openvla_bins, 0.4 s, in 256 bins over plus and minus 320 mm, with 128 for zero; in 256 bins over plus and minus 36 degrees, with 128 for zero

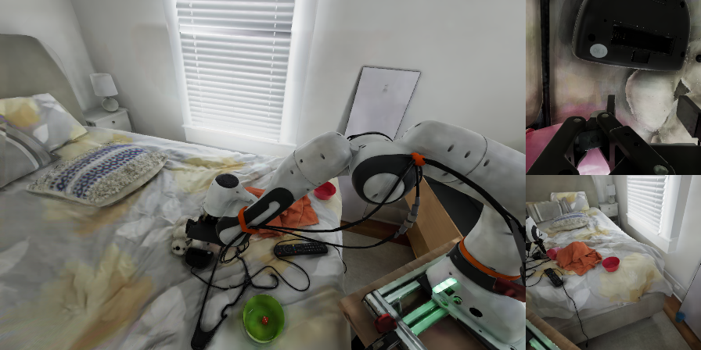R -246 256 826, -41 70 58, -91 -33 -25, 63. Camera 691, 5 -83 -56

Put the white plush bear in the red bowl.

125 132 132 128 128 128 180
